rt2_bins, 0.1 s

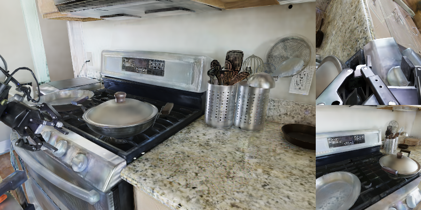R 259 103 90, 37 -80 -47, -62 17 -77, 51. Camera 63 -419 360, 73 60 -33, 63 -77 -1

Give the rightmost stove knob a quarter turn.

0 128 128 128 128 129 128 109
